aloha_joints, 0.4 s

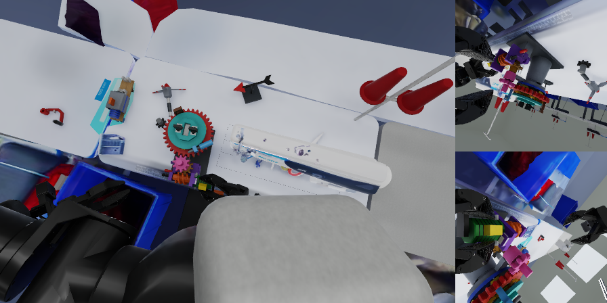R joints -2 -37 64 -113 30 -6 14, 172 156 102, 16 95 -28, 79 5 62, 38. L joints 27 110 -77 -114 143 4 -84, 100 367 187, 68 -67 -31, 44 3 90, 48. Camera 149 58 863, 20 5 -98, 24 -97 0
[0.471, 1.926, -1.338, -1.989, 2.502, 0.063, -1.466, 0.52, -0.031, -0.646, 1.126, -1.974, 0.530, -0.113, 0.237, 0.41]

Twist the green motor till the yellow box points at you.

[0.471, 1.926, -1.338, -1.989, 2.502, 0.063, -1.466, 0.52, -0.033, -0.648, 1.168, -1.923, 0.798, -0.163, 0.045, 0.26]
